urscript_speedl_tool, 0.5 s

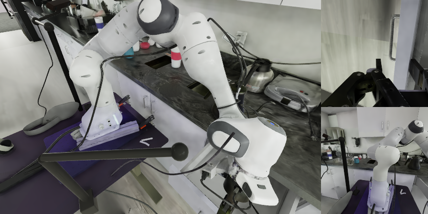R 196 594 132, -23 90 -36, 67 42 61, 46. Camera 549, 0 67 75, 100 0 0

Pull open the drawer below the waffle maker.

speedl(in_tool([0.000, 0.000, 0.000, 0.00, 0.00, 0.00]), a=5)
rq_move(121)
